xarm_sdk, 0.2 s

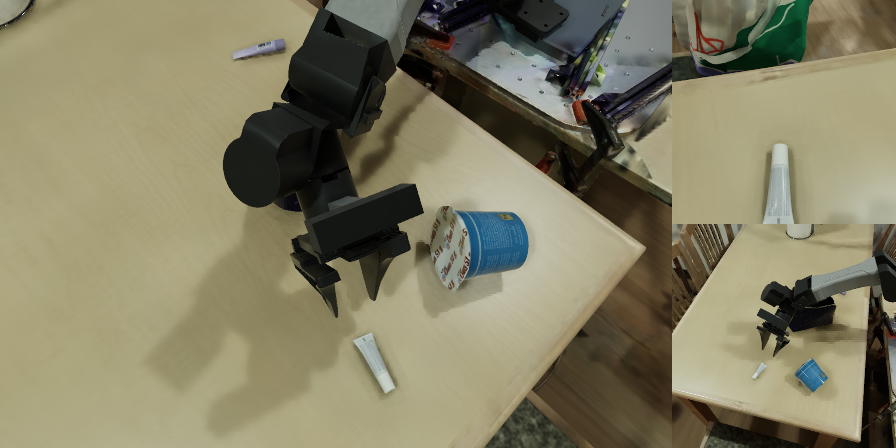R 552 217 54, 27 76 -59, 96 -27 9, 44. Camera 656 320 542, -28 -34 -90, -75 66 -2
arm.set_servo_cartesian([552.3, 217.1, 54.1, 171.7, -53.6, 80.9])
arm.set_gripper_position(506)

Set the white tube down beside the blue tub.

arm.set_servo_cartesian([564.7, 257.1, 43.6, 171.1, -53.4, 81.0])
arm.set_gripper_position(485)
